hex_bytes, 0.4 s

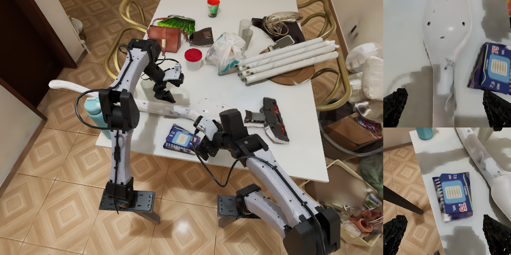R 21 677 343, -65 66 38, 50 0 87, 93. L -78 676 569, 57 82 -12, -17 -2 -98, 93. Camera 838, -1 86 50, 100 1 0

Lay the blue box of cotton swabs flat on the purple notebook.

80080080080080080001280480A7FC8017FB7F6000
